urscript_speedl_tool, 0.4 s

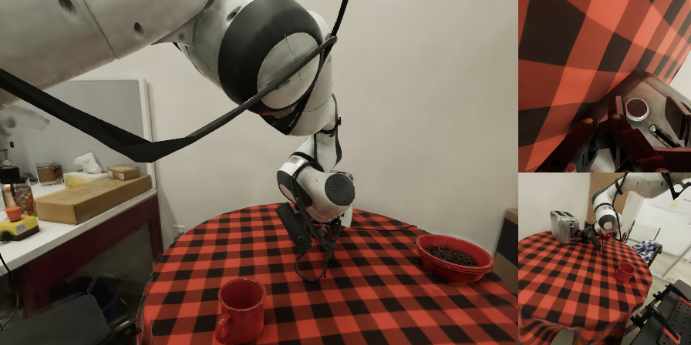R 147 367 782, -7 60 80, -49 -72 49, 43. Camera 424, 0 25 97, 100 0 0

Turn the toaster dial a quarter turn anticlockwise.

speedl(in_tool([-0.002, 0.000, 0.006, 0.00, 0.00, 0.00]), a=5)
rq_move(131)
